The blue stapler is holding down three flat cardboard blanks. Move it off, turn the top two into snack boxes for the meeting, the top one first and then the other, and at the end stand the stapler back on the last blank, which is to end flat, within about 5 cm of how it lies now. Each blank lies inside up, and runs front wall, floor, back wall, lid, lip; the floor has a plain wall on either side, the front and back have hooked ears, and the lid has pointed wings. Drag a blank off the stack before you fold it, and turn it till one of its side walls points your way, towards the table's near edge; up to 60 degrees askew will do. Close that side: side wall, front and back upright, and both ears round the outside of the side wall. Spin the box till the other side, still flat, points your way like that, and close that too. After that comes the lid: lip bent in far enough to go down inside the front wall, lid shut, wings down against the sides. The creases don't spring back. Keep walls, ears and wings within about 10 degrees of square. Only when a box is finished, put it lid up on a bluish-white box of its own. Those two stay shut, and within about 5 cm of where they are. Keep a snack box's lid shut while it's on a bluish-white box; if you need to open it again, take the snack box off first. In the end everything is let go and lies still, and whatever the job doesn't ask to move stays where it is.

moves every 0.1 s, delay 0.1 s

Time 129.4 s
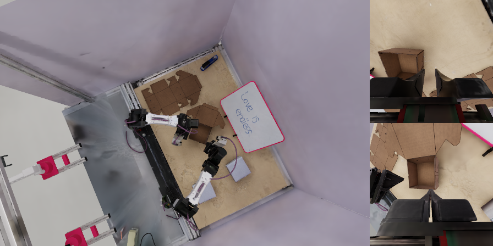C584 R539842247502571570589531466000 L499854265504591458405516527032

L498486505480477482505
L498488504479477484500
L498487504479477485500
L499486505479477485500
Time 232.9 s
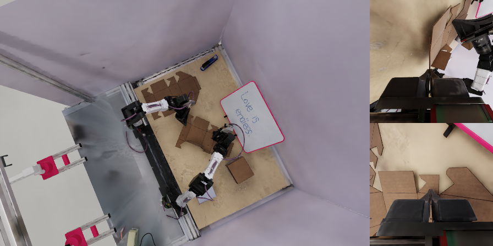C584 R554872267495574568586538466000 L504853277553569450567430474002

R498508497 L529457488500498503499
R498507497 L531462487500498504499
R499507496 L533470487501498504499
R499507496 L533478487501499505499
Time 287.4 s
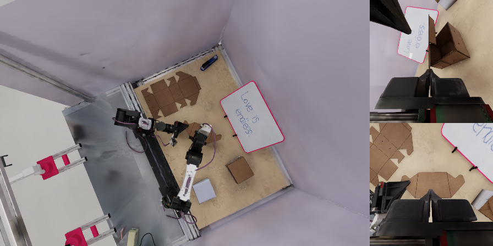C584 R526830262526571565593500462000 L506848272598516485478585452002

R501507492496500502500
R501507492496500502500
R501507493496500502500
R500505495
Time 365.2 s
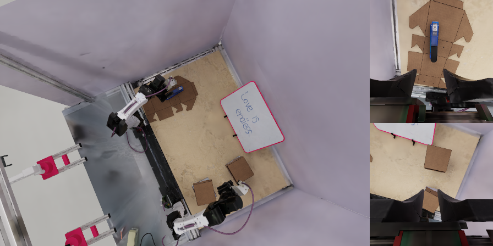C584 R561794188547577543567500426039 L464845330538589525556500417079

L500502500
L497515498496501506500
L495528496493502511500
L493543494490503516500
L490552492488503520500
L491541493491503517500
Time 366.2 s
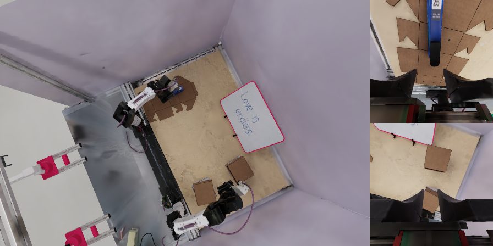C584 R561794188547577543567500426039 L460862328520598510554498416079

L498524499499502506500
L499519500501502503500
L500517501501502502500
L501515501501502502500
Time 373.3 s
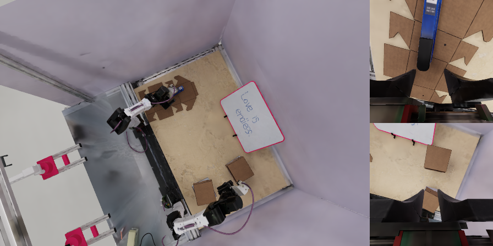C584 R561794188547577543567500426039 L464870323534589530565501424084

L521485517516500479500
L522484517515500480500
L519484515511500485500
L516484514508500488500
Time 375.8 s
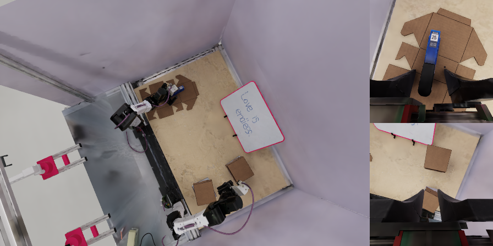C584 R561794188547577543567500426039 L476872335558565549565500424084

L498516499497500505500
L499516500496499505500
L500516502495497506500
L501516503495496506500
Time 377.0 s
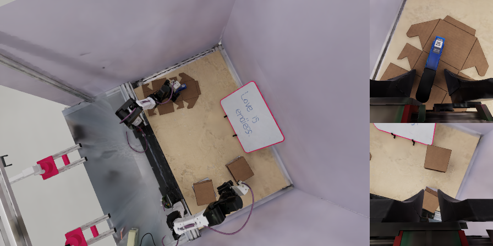C584 R561794188547577543567500426039 L481872341557563553569500427084

L495517493494499506500
L494517491494499506500
L494517491494499506500
L494516492494499506500
L494517491494499507500
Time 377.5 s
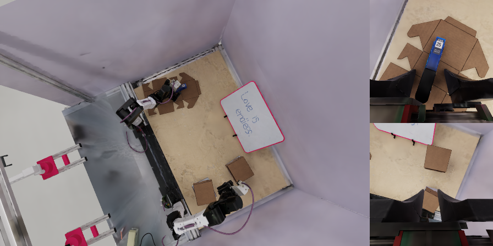C584 R561794188547577543567500426039 L482872342556563554570500428084

L494516491494500506500
L494516491494500506500
L494516491494500506500
L493516491495500506500
L493517491495500507500
L493517490496499508500
L494517490497499509500
L493518491498498509500
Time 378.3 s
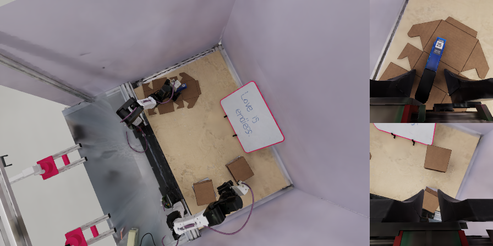C584 R561794188547577543567500426039 L482872343555563554570500429084

L492518492498496510500
L491518492497495510500
L490518492497493509500
L489519491496491509500
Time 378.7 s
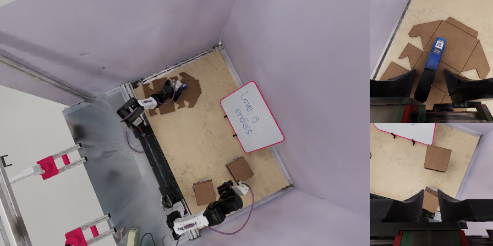C584 R561794188547577543567500426039 L483872343553563557573501431084

L489519492495489509500
L489519492495488509500
L488519492495488509500
L486519492495488509500
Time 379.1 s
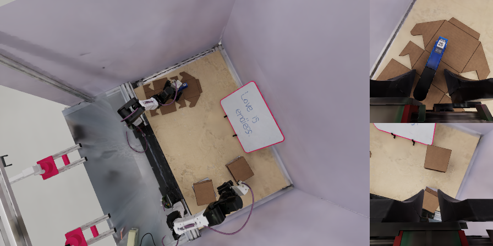C584 R561794188547577543567500426039 L484872343547562562579501439084

L486518492495492509500
L486518493495495509500
L486518492495497509500
L487518491495498509500
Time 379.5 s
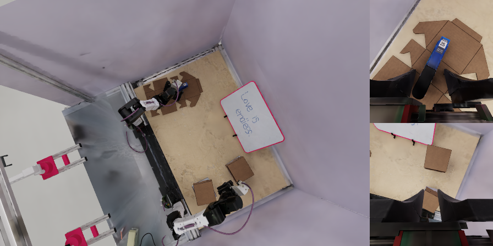C584 R561794188547577543567500426039 L484872343543563565583500444084

L487518491495498509500
L487518491495499509500
L487518491496499509500
L487518491496500509500
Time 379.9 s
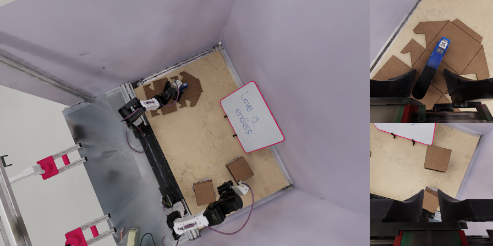C584 R561794188547577543567500426039 L484872343543563565584500445084

L487518491496500509500
L490513494497499507500
L495508497498499504500
L497501498498500502500
L499494500499500500500
L500481499500503500500
L500469499500505500500
L499452498499508501500
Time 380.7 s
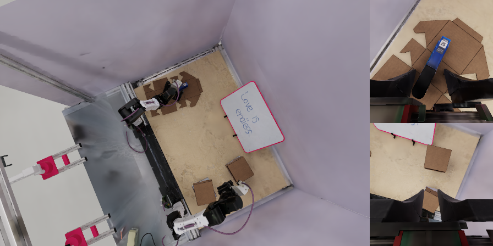C584 R561794188547577543567500426039 L484872342542563565584500446084

L501436501500510500500
L494426497497513504500
L485426487492514509500
L475433478488515514500
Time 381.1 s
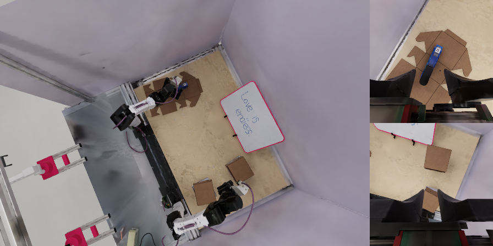C584 R561794188547577543567500426039 L484857342546564561581498441084

L470441471486516516500
L472467473488513514500
L478488477491509511500
L484502484495507508500
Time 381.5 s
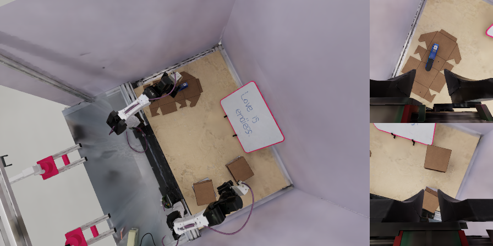C584 R561794188547577543567500426039 L479835339545574549574499433084

L491500491498505504500
L497494497501504501500
L500492500502503499500
L501491502503503498500
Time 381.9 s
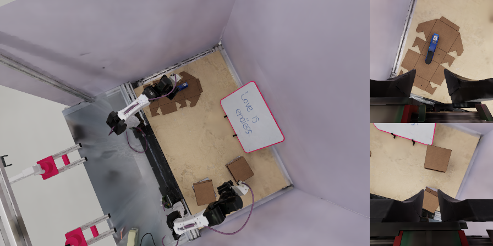C584 R561794188547577543567500426039 L476838335542580543572500431084

L502490503503502498500
L502491503503501498500
L502493503502500498500
L502496502
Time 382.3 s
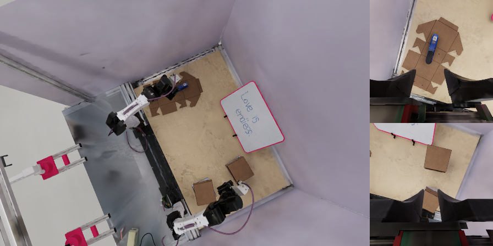C584 R561794188547577543567500426039 L476836335543579543570500429084

L501498502
L501499502
L501499502
hold
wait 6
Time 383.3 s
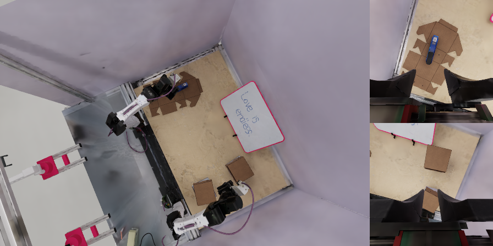C584 R561794188547577543567500426039 L476836335544578544570500429084

hold
hold
hold
hold
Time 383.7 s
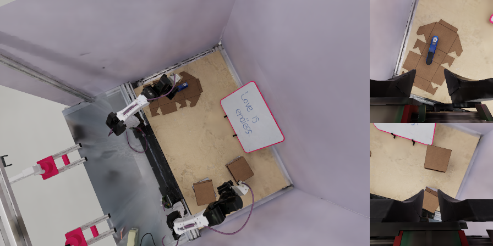C584 R561794188547577543567500426039 L476835335544578544571500429084

hold
hold
hold
hold
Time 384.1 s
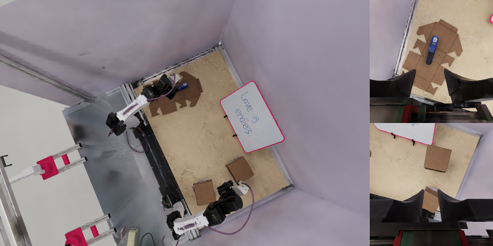C584 R561794188547577543567500426039 L476835335544578544571500429084

done
